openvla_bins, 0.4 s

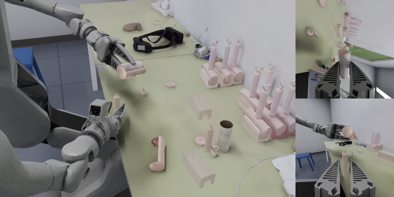R -112 28 1053, 22 -39 89, 97 14 -18, 41. L -67 -112 1064, 63 57 -53, 33 -81 -49, 41. Camera 677, 0 -82 -57

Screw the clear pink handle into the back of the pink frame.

129 126 132 128 128 128 90 128 128 128 128 128 128 53
